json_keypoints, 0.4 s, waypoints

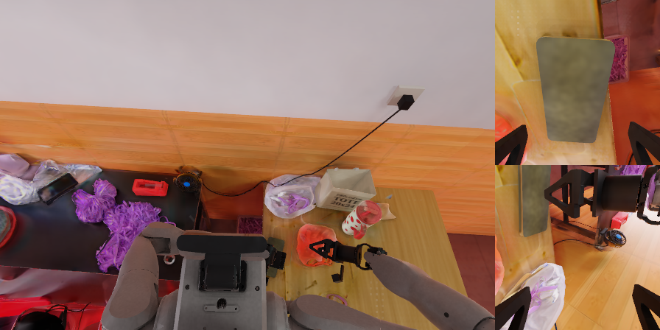R 248 -325 209, 26 80 -55, -1 57 82, 90. L 236 -157 56, 12 -14 -98, 26 96 -11, 88. Camera 27 -42 1232, 49 -1 -87, 1 -100 2
{"right": {"points": [216.6, -420.8, 274.9, 248.1, -356.3, 164.1, 247.5, -294.1, 254.8]}, "left": {"points": [221.5, -139.9, 173.5, 249.7, -105.0, 49.7, 221.9, -209.0, 61.4]}}

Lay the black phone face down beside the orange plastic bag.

{"right": {"points": [216.2, -420.7, 275.5, 247.5, -356.2, 164.7, 247.2, -294.0, 255.4]}, "left": {"points": [226.4, -131.8, 188.7, 256.4, -100.5, 64.0, 227.1, -205.4, 79.1]}}
